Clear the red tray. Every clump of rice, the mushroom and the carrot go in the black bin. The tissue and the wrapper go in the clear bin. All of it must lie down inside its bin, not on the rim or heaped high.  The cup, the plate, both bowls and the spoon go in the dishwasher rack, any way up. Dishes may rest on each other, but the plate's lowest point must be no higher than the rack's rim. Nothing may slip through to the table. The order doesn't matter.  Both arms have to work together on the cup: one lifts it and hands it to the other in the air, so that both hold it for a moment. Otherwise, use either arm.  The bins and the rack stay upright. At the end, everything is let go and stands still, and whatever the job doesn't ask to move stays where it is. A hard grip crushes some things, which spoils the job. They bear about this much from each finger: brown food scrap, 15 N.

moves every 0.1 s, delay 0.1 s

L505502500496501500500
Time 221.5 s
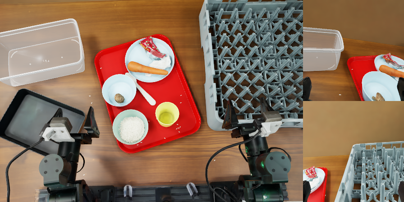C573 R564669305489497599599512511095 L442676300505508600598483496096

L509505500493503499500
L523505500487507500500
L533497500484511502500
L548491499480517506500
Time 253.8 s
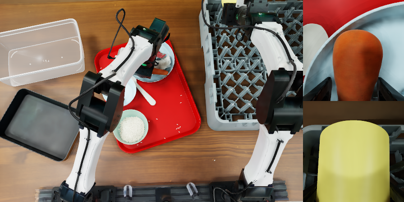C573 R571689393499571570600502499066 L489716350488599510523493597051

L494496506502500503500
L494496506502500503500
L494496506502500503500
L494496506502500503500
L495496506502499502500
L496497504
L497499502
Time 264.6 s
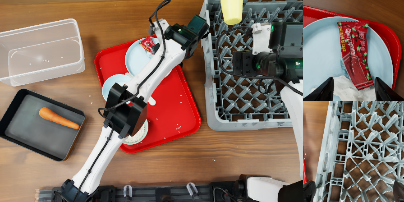C573 R568669336493583555599501511083 L505701362466583545584505554046

R500497500 L499504501501500503500
R501497500 L498504501501500503500
R500497500 L498504500500500503500
R500497501 L497505500500500504500
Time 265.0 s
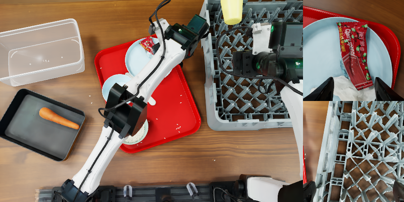C573 R568669336493583555599501511083 L505701362466583545584505554046

R500497500 L497505500500500504500
R500497500 L498505500500500504500
R500497500 L497505500500500504500
R501497500 L498504501501500503500
R500497501 L498504500500500503500
R500497501 L497505499500500504500
R500497500 L497505500500500504500
R501497500 L497505499500500504500
R501497500 L497505499500500504500
R500497500 L497505500500500504500
R501497500 L497505500500500504500
R500497500 L497505500500500504500
R500497500 L497505500500500504500
R501497500 L497505500500500504500
R500497500 L499505500
R501497500 L500504500
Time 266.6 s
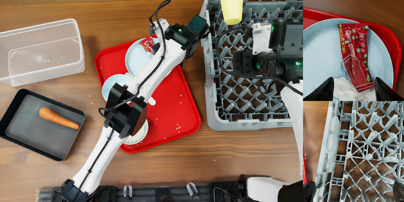C573 R568669336493583555599501511083 L504702363464582545584507554046

R501498500
R500497500 L502497500
R501497500 L502496500
R500497500 L502497500
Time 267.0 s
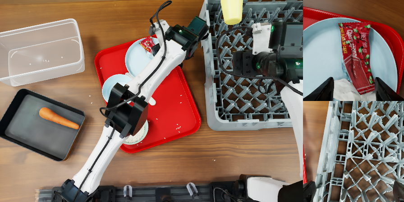C573 R568669336493583555599501511083 L504702362463581545584508554046

R500497500 L502497500
R501498500 L502497500
R501498500 L501498500
R500498500
R500497500
R501497500 L500503502500500499525
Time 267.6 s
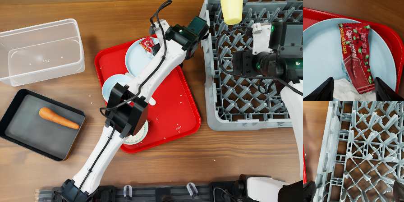C573 R568669336493583555599501511083 L504702363463581545584508554046

R501498500 L499506505500500499525
R500498500 L495515511500500499512
R500498500 L490524516
R501498500 L484531516498498501500
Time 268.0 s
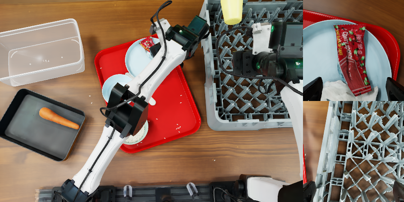C573 R568669336493583555599501511083 L505703366465580548584504553071

R501497500 L477536514496497502500
R500498500 L481523513499498500500
R500498500 L487506511502499498500
R500498500 L490500502
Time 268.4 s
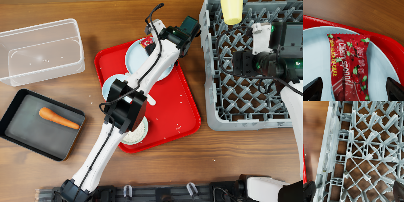C573 R568669336493583555599501511083 L500713370463580546583506555071

R501497500 L492494498500499498500
R501498500 L493496499499499499500
R500498500 L494508500497499500500
R500498500 L495507501
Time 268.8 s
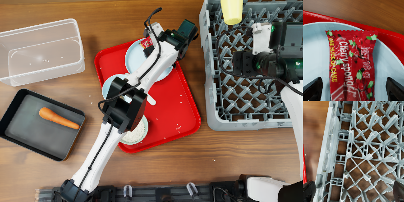C573 R568669336493583555599501511083 L499715369462580546583507555071

L496506502
L496506502
L495506501
L495506501
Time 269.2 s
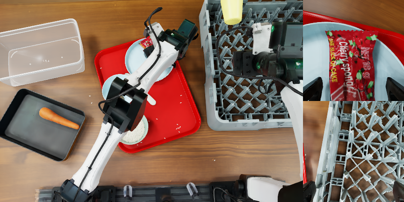C573 R568668336493583556599501511083 L499715369462580546583508555071

L495506501
L495506500
L495506501
L495506501
L495506501
L495506501
L495506501
L495506501
L495506501
L495506501
L495506501
L495506500
L495506500
L495506501
L495506500
L495506501
L495506501
L495506501
L495506501
L496506501
L495506501499499499495
L495506501499499499495
L494507500498499499492
L494507500498499499492
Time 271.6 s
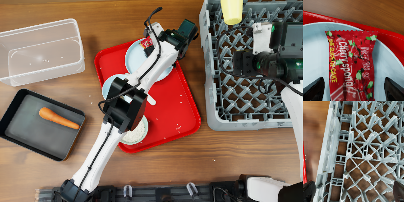C573 R568668336493583556599501511083 L499715370462580546583508555065

L495507499498499499492
L495507499498499499492
L495507499498499499492
L495507499498499499492
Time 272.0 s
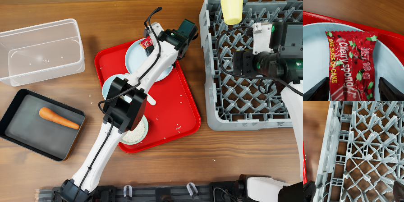C573 R568668336493583556599501511083 L499715370462580546583508555052

L495507499498499499492
L495505499498499499492
L495505498498499500492
L495505498498499500495
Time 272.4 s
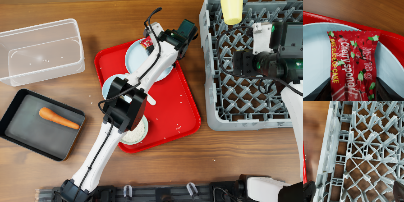C573 R568668336493583556599501511083 L499716370462580546583507555046

L495505498498499500495
L495505498498499500506
L495505498
L495505498
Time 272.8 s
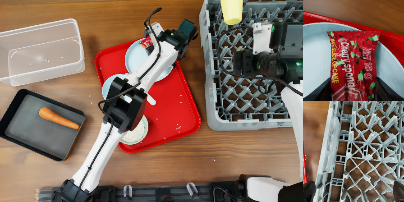C573 R568668336493583556599501511083 L499716370462580546583507555046

L495505498
L495505498
L495505498
L495505498
L495505498
L497486501501499497500
L498466503504499495500
L496457502505498495500
L495447503507498494500
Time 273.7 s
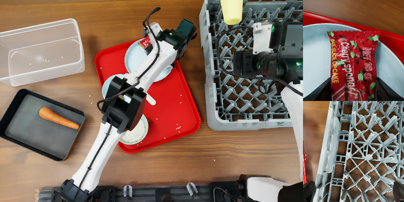C573 R568668336493583556599501511083 L497715370463581545582507556046

L487433503510494493500
L477422502511491493500
L459419501511485493500
L445422499511480494500
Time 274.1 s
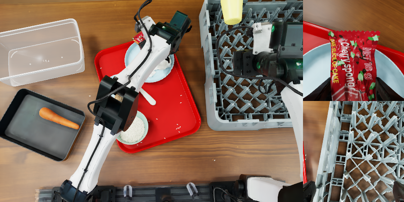C573 R568668336493583556599501511083 L489701369462581545578502562046

L434432499512477494500
L430440499513476495500
L426452497512476496500
L424459496511477497500
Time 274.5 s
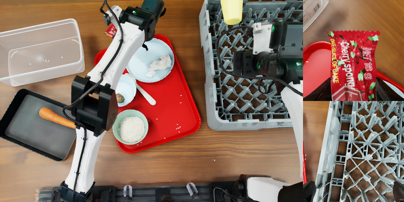C573 R568668336493583556599501511083 L466688368455580539561496579046

L421468493510477498500
L420472493511477499500
L420476493510477500500
L421479494509477501500
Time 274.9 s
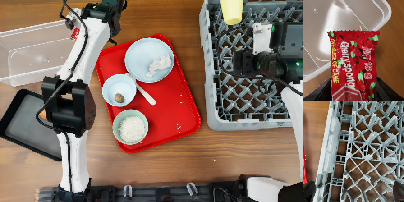C573 R568668336493583556599501511083 L437687365447580528538494592046

L421486496508478501500
L421493498507478502500
L423495497507477502500
L426497498506477502500
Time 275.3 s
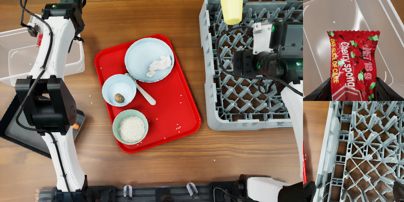C573 R568668336493583556599501511083 L413687362442579517516491598046

L434500500507478503500
L441500502507479503500
L456508503506483503500
L467516506506486503500
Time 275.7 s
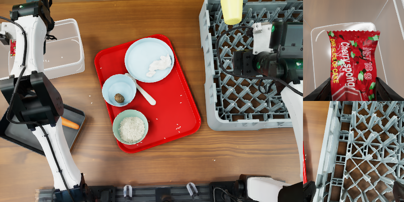C573 R568668336493583556599501511083 L388692360439579503490489599046

L482529505502492502500
L491539504499495501500
L498537503498498501500
L500536500496498500500
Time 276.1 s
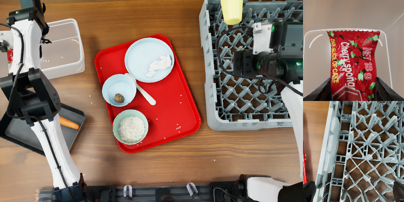C573 R568668336493583556599501511083 L383705360439579498484490598046

L500525501497499500500
L499514504
L499502506
L499496507503499502500
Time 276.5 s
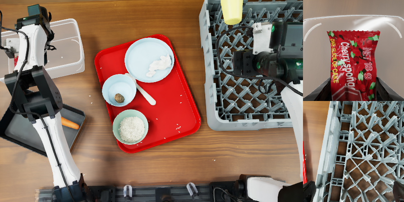C573 R568668336493583556599501511083 L384713358441580493484496599046

L499495507503499502500
L499495507503499502500
L499494507504499502500
L499493508504499502500
L499493507503499502500
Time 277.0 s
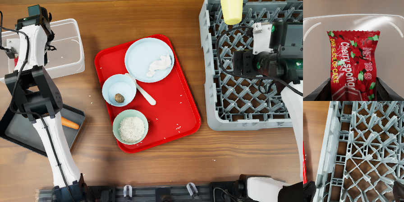C573 R568668336493583556599501511083 L384713359441580493483496599046

L499493507503499502500
L498493508504499502500
L498493508504499502500
L499493507504499502500
L499493507503499502500
L499493507503499502500
L499493507504499502500
L499492508504499502500
L499492506503499502500
L499492507503499502500
L499492507504499502500
L499492508504499502500
L499492507503499502500
L499492507503499502500
L499492508504499502500
L499492507504499502500
L499493507504499502500
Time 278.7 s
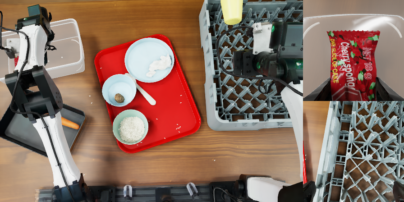C573 R568668336493583556599501511083 L384713359440580494483496598046

L499493506503499502500
L499493505503499502524
L499493506503499502524
L499493506503499502513
L499493506503499502500
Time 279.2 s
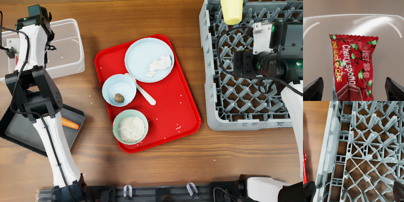C573 R568668336493583556599501511083 L384713359440580494483496598069

L499493506503499502500
L499493506503499502500
L499488507504499502500
L499484507505499502500
L499470508507499503500
L500456508508500503500
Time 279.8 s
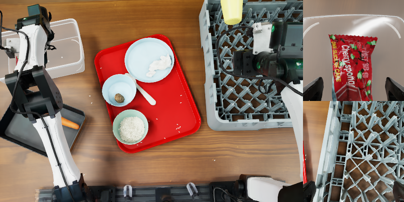C573 R568668336493583556599501511083 L384713359440580494483495598069

L500442507509500504500
L500429509511501505500
L507417510512507504500
L514411509510512502500
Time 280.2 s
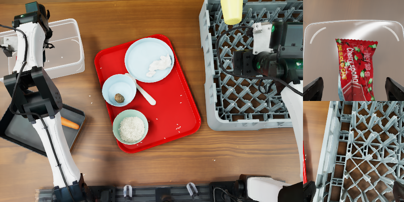C573 R568668336493583556599501511083 L384707358440580494483495598069

L531419505504524498500
L549435505498535495500
L570457503491546492500
L581474501486553491500
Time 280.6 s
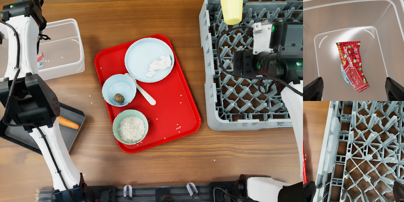C573 R568668336493583556599501511083 L394686359444582510509495599069

L586485497484557491500
L586488494485559492500
L586486493487560493500
L585483493489561493500
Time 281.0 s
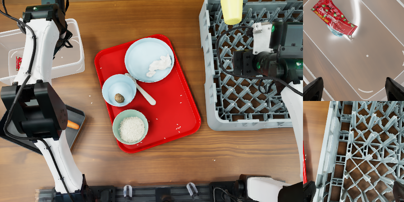C573 R568668336493583556599501511083 L417687357460590518555508583069

L585482494492561493500
L585483493493561493500
L585486493495562493500
L586489492496562493500
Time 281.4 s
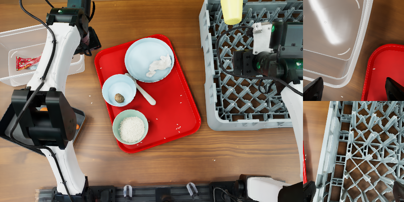C573 R568668336493583556599501511083 L442687356481595523593510536069

L585500491496563493500
L585509493497563493500
L583517492499563493500
L581525491500562492500
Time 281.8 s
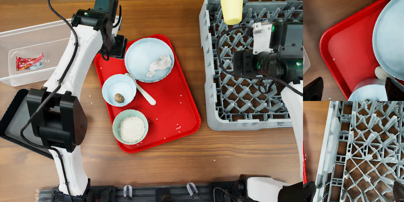C573 R568668336493583556599501511083 L469689355504597524595504469069

L575530488500559492500
L569531485501555492500
L556526485500544494500
L545522485500535495500
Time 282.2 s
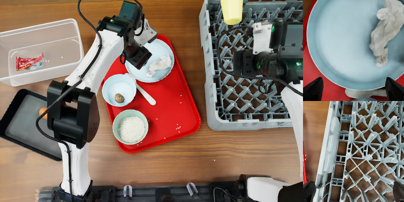C573 R568668336493583556599501511083 L489700353521596517566499425069

L531508493501522495500
L522495501503513495500
L515491502503508495500
L514490503503505496500
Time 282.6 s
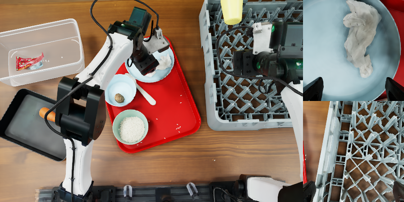C573 R568668336493583556599501511083 L494703351525596512553497415069

L513490503503504496500
L513490504503504496500
L513491503503504496500
L513490503503503496500
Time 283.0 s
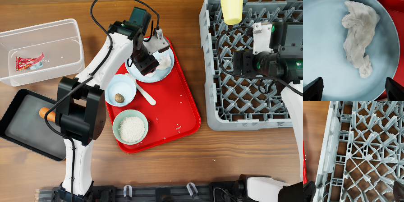C573 R568668336493583556599501511083 L494703351525596512552497415069

L513491503503503496500
L513491503502503496500
L512491502502503496500
L512491502502503496500
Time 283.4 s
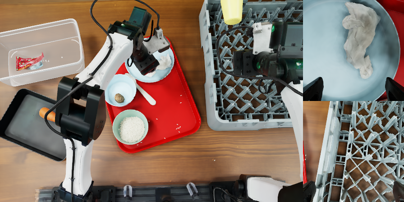C573 R568668336493583556599501511083 L494703351526596513552497415069

L512491502502503496500
L512491502502503496500
L512491502502503496500
L511491503502503497500
L509493502502502498500
L505497501
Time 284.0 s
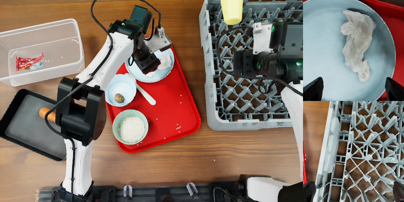C573 R568668336493583556599501511083 L496701352529595514551497414069

L502499500
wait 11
L502509499499498500500
L504516498499495501500
L508526500498493501500
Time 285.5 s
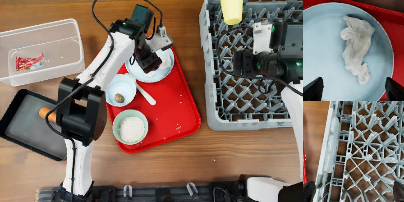C573 R568668336493583556599501511083 L498700353530594517550499414069

L509537498496492502500
L507546496494492503500
L504548495494493504500
L499542494495494504500
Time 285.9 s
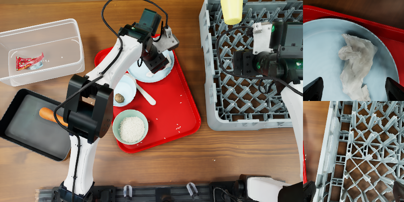C573 R568668336493583556599501511083 L504709355531593518554498416069

L495536494495496504500
L491528493495496504500
L490523493496497504500
L492514497498497503500
